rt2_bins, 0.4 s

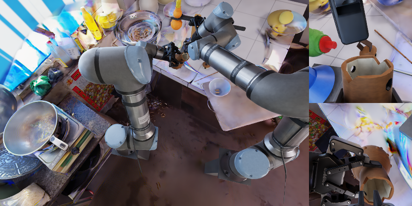R 572 38 230, 6 45 -89, 52 -78 -36, 16. L 584 67 141, 35 -72 -60, -92 -15 -36, 58. Camera -108 3 973, 38 19 -91, 21 -97 -11

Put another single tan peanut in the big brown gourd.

0 110 92 170 116 122 157 209 128 128 128 128 128 128 203
